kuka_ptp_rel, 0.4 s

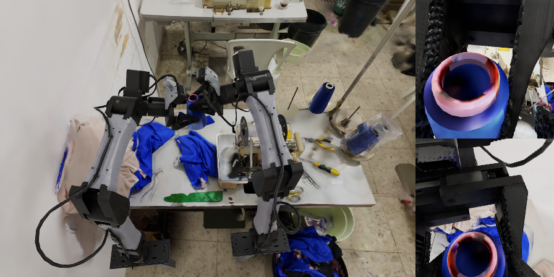R joints 6 107 127 -77 -65 -54, 368 -20 397, 11 93 -35, 99 -13 -2, 41. L joints -14 100 108 -54 63 45, 358 -21 373, 9 -94 -33, -100 -8 -3, 76. Camera -101 -34 946, 52 -3 -85, -9 -100 -2

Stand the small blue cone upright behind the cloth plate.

R: PTP_REL {A1 0.00, A2 0.00, A3 0.02, A4 0.11, A5 -0.06, A6 -0.07}
R: GRIP(0.0)
L: PTP_REL {A1 -0.11, A2 0.40, A3 0.66, A4 -0.97, A5 -0.20, A6 0.33}
L: GRIP(35.6)
